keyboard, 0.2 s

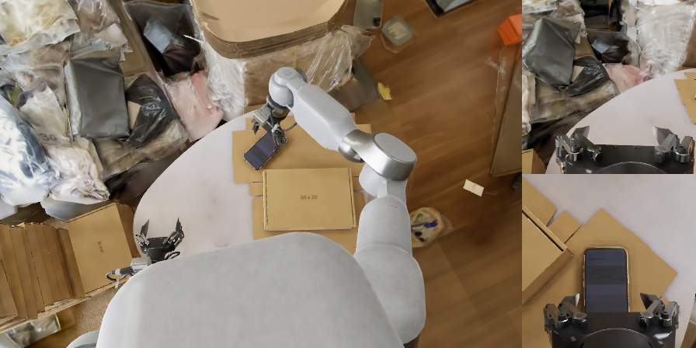R 13 1123 418, -18 97 -18, -72 -1 69, 88. L -292 1029 134, -6 60 80, 100 -2 9, 88. Camera 1196, 0 97 26, 100 0 0

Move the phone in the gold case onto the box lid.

R> d1 f27 s3
